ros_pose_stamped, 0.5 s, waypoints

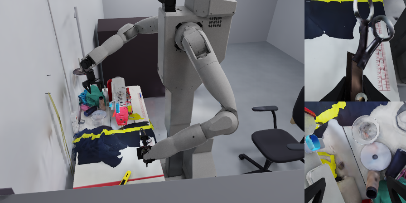R 578 -191 247, -17 30 -94, 90 -35 -27, 85. L 293 309 91, 1 -78 -63, -100 -2 2, 22. Base. Camera 424 1340 1170, -14 -81 -56, -99 17 0
right_pose: {position: {x: 0.5784, y: -0.1907, z: 0.2466}, orientation: {x: -0.821, y: -0.544, z: -0.012, w: 0.175}}
right_gripper: {position: 0.0847}
left_pose: {position: {x: 0.2932, y: 0.3089, z: 0.0910}, orientation: {x: 0.647, y: -0.630, z: 0.302, w: 0.306}}
left_gripper: {position: 0.0222}
base: {forward: 0.0000, left: 0.0000, turn_left: 0.000}

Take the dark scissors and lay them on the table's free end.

right_pose: {position: {x: 0.6173, y: -0.1939, z: 0.1320}, orientation: {x: -0.903, y: -0.404, z: -0.147, w: 0.001}}
right_gripper: {position: 0.0857}
left_pose: {position: {x: 0.3063, y: 0.3823, z: 0.0646}, orientation: {x: 0.637, y: -0.635, z: 0.305, w: 0.312}}
left_gripper: {position: 0.0000}
base: {forward: -0.0001, left: 0.0001, turn_left: 0.000}
